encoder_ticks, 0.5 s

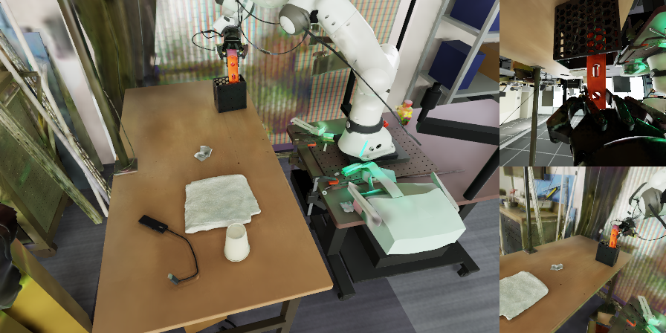R joints -36 51 -34 -68 59 54 -146, 450 -353 207, 13 89 -43, -99 14 1, 42. Camera 599 866 764, -13 -72 -69, -98 18 0
1636,2626,1665,1276,2721,2658,390,42

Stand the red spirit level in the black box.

1635,2625,1687,1257,2682,2693,360,2
